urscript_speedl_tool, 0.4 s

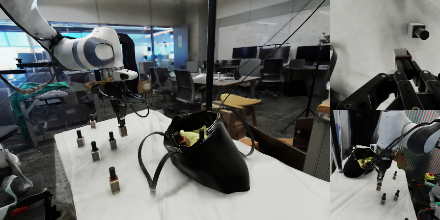R -191 257 633, 4 100 0, -55 2 84, 17. Camera 389, -1 32 95, 100 5 0

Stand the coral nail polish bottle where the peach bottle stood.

speedl(in_tool([-0.022, 0.146, 0.009, 0.01, 0.01, -0.01]), a=5)
rq_move(255)
